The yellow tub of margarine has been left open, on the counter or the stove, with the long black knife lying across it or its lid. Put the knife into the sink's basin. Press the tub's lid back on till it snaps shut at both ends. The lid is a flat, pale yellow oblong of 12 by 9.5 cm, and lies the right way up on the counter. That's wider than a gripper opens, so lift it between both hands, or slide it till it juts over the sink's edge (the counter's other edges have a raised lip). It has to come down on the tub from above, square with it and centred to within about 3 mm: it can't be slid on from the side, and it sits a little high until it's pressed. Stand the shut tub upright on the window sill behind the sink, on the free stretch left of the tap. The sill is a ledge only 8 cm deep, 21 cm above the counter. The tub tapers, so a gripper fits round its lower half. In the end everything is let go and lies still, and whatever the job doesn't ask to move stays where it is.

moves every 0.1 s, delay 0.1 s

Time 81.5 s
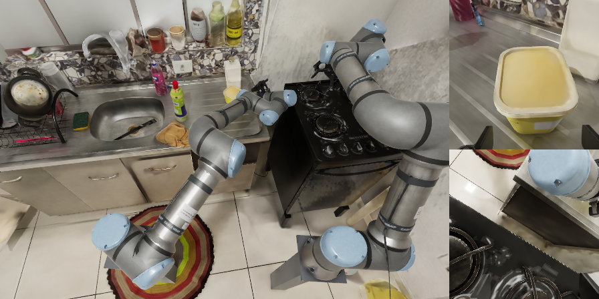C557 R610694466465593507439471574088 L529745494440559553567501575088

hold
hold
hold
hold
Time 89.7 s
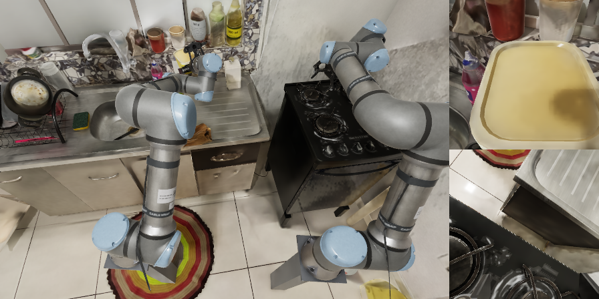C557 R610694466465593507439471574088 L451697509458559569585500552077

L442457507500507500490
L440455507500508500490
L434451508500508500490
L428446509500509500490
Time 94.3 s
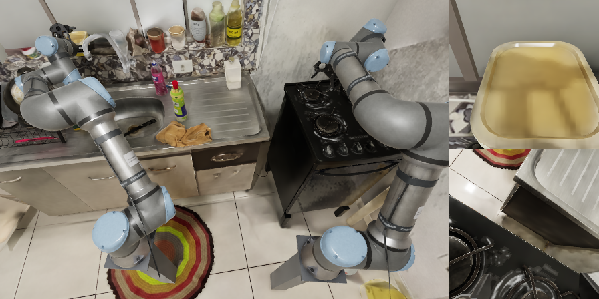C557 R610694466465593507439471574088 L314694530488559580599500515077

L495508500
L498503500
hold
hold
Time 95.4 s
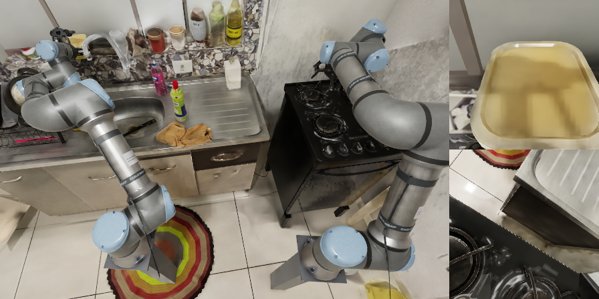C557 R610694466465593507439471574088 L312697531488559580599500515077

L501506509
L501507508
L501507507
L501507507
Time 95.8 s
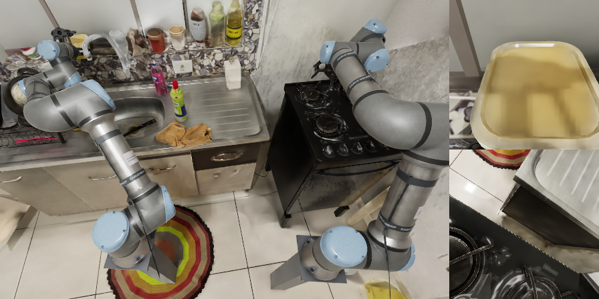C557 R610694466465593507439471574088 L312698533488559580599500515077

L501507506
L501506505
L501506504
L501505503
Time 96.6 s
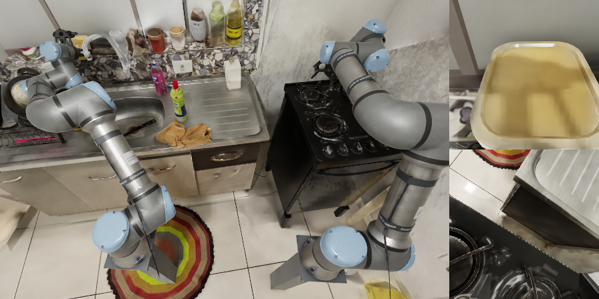C557 R610694466465593507439471574088 L312701534488559580599500515077

L501504502
L501504501
L501504501
L502504501
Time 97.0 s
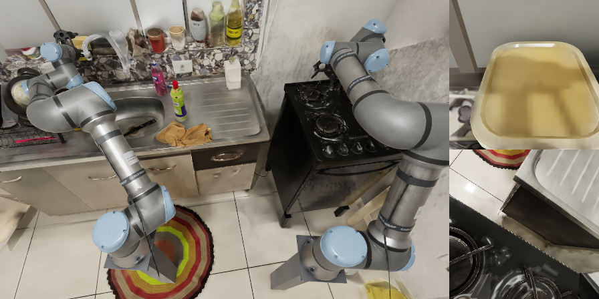C557 R610694466465593507439471574088 L312702535488559580599500515077

L502504501
L502504501
L502505500
L502505500
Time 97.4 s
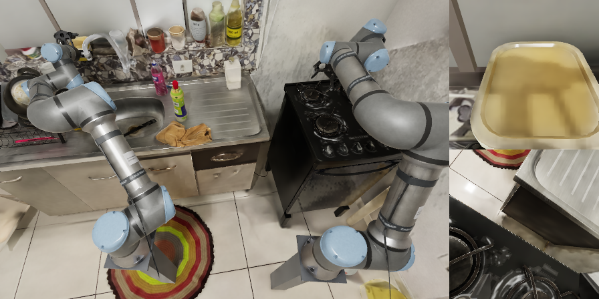C557 R610694466465593507439471574088 L312702535488559580599500515077

L502505500
L501505500
L501504500
L501503500
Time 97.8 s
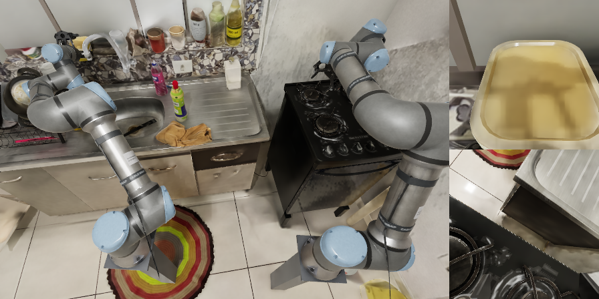C557 R610694466465593507439471574088 L312703535488559580599500515077

L501502500
L501502500
L501502500
L501502500
L501502500500500500514
L501502500500500500511
L501502500500500500511
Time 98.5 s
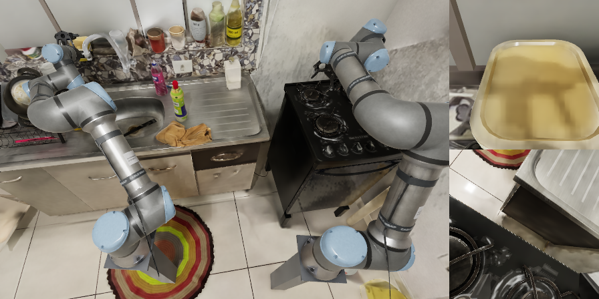C557 R610694466465593507439471574088 L312703535488559580599500515077

L501502500499500500511
L501502500499500500511
hold
L499498500
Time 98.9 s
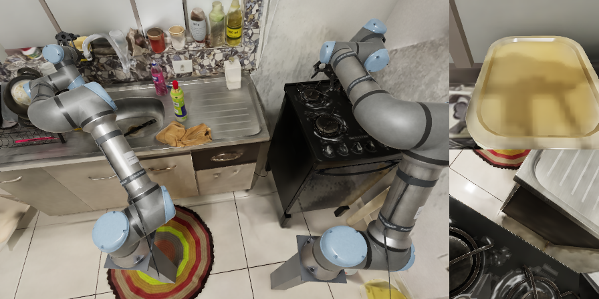C557 R610694466465593507439471574088 L313704535488559580599500515088

L499497500
L499497500
L499497500
L499498500
L500498500
L500493493
L501489486
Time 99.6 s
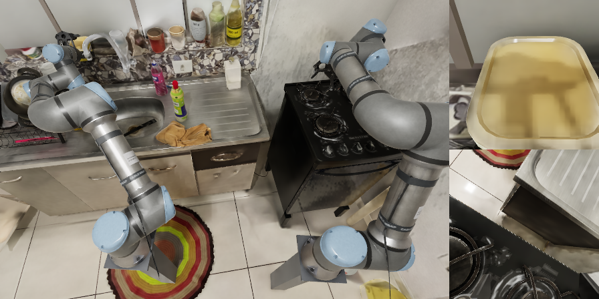C557 R610694466465593507439471574088 L312704535488559579599500515088

L502481475
L503476467
L504472461
L505469457
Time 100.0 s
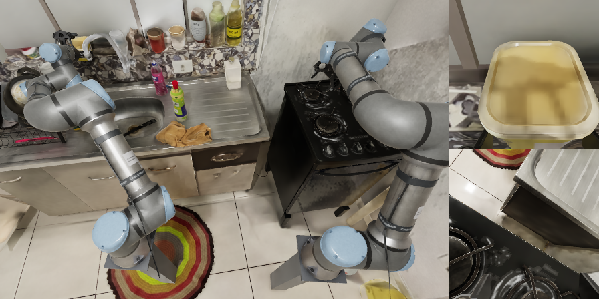C557 R610694466465593507439471574088 L313699529488559580599500515088

L505466456
L505463455
L505456453
L505451452
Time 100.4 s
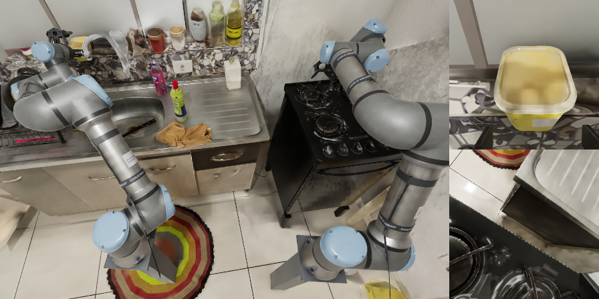C557 R610694466465593507439471574088 L315690519488559580599500515088

L505454457
L505460463
L503472474
L502483483
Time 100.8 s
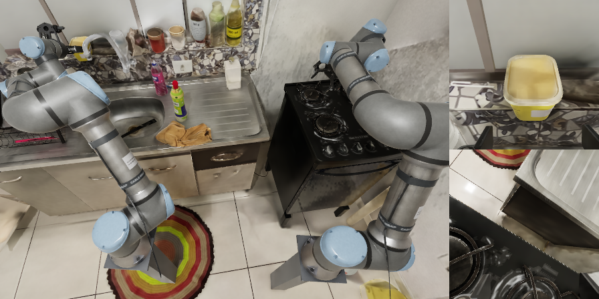C557 R610694466465593507439471574088 L316679509488559580599501515088

L501492491
L501497495
L500500497
hold
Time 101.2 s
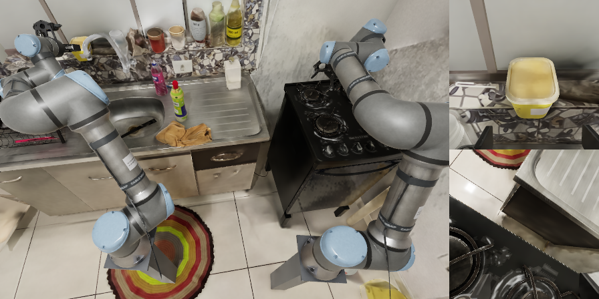C557 R610694466465593507439471574088 L316676507488559580599501515088

hold
hold
hold
hold
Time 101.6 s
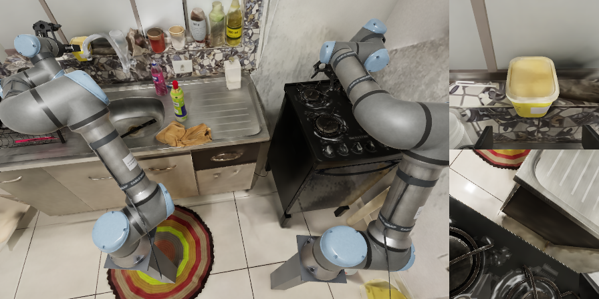C557 R610694466465593507439471574088 L316677507488559580599500515088

hold
hold
hold
hold
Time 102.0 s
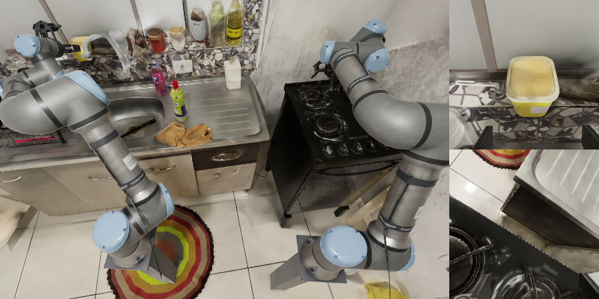C557 R610694466465593507439471574088 L316677507488559580599500515088

hold
hold
hold
hold
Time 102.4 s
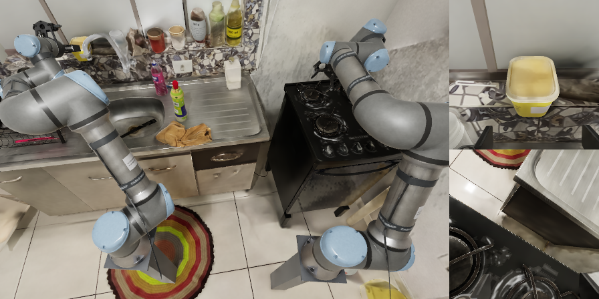C557 R610694466465593507439471574088 L316677507488559580599500515088

hold
hold
hold
hold
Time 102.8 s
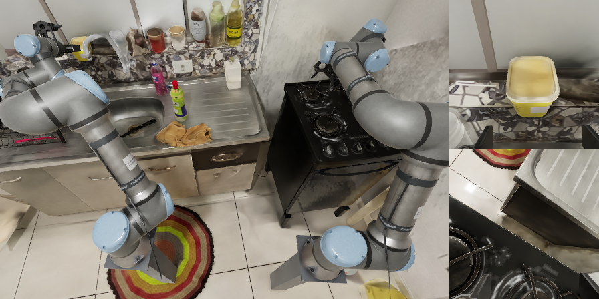C557 R610694466465593507439471574088 L316677507488559580599500515088

done
